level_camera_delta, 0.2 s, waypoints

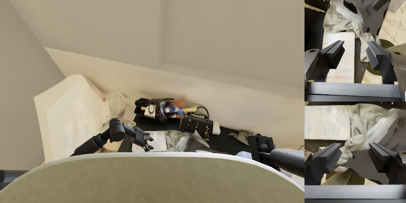R 168 789 205, -9 88 47, 99 6 9, 53. L -5 743 261, 53 85 1, 1 0 -100, 44. Base. Camera 982, 0 75 66, 100 0 0

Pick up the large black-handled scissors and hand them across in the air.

R500500500500500500501 L500500500500500500501 B498495493
